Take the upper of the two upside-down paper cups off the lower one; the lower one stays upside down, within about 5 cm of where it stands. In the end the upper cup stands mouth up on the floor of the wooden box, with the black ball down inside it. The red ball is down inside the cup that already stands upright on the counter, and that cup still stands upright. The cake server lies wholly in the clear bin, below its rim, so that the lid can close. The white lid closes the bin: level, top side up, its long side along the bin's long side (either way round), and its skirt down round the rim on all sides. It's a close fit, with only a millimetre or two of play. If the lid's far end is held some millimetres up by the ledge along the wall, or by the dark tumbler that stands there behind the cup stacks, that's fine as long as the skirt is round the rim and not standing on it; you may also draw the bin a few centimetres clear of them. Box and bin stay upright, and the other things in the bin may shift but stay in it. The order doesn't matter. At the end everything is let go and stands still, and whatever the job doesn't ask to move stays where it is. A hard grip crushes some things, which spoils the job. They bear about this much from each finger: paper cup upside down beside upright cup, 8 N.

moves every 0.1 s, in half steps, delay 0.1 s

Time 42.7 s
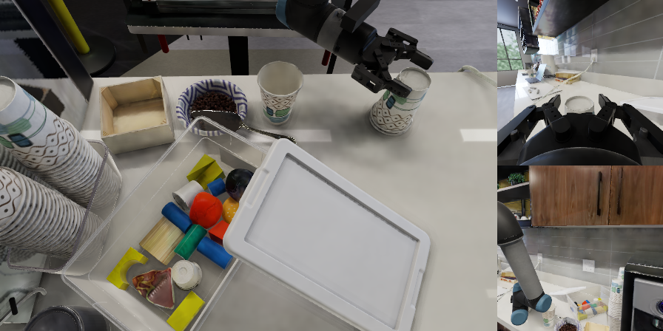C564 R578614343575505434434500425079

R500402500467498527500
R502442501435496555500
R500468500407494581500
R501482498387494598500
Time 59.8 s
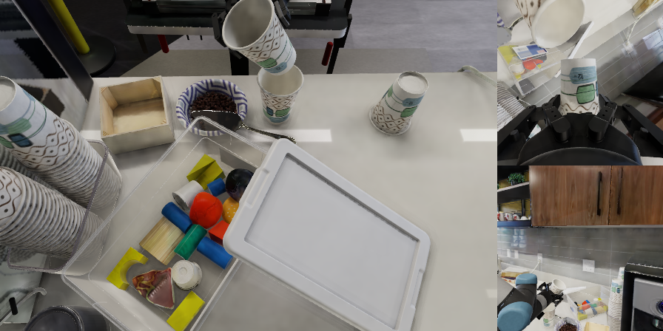C564 R503592343517502402583447513079

R477502509501508508500
R489502504
R496502502
hold
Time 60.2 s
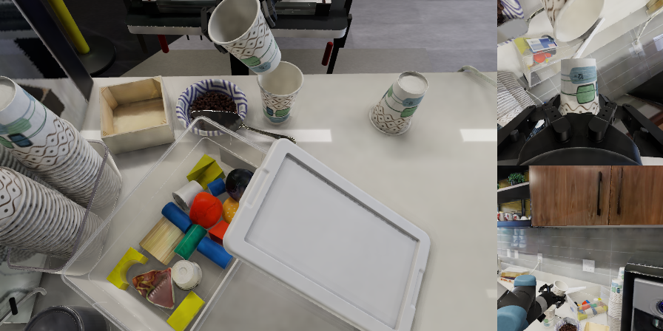C564 R498592344512503401587451510079

hold
hold
R485500495499502504500
R454504487500506513500
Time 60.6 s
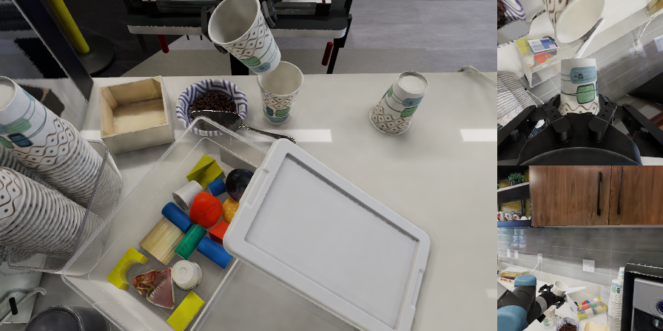C564 R498592344512503401587451509079

R406512475499510526500
R351524465500516540500
R298540462503520552500
R262556468506524561500
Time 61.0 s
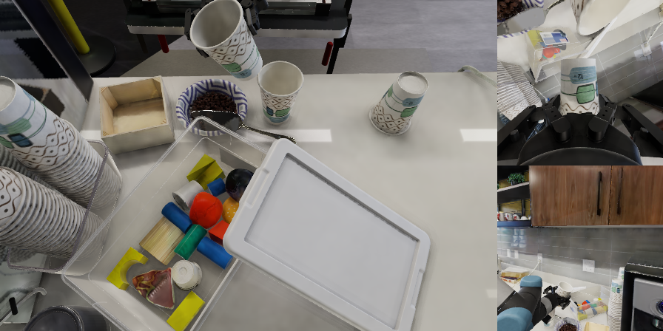C564 R489594342508504400591460506079

R244570479508526565500
R299558489507520551500
R311562499507518548500
R336560507507514541500
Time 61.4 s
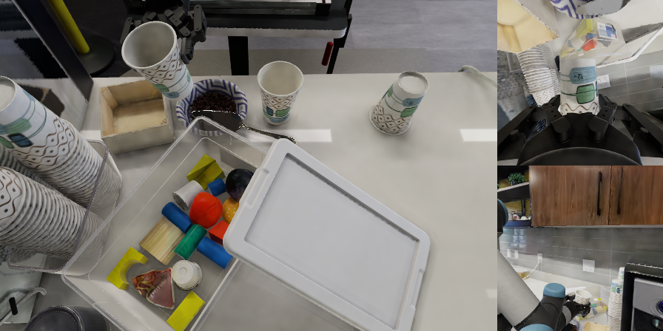C564 R461600338496507400598483495079

R367552510505512534500
R406538509503508524500
R444524507501504514500
R471514504501502508500
